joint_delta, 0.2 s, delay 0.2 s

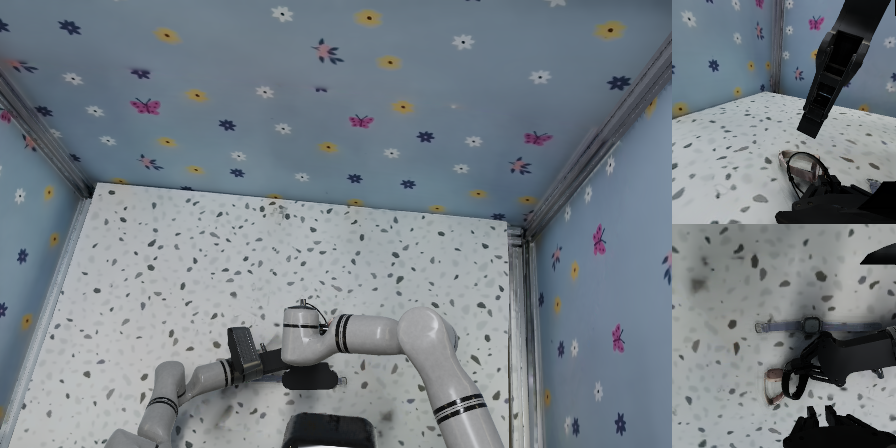R joints 101 107 -157 -64 -100 -65 87, 345 59 118, 26 1 -97, -5 100 0, 16. L joints -15 -116 101 31 61 64 -51, 320 41 30, 35 -87 -35, -91 -40 8, 7. Camera 39 3 1305, 43 1 -90, 5 -100 2

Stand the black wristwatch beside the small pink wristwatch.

R500500500500500500500501 L500503508499493498501493
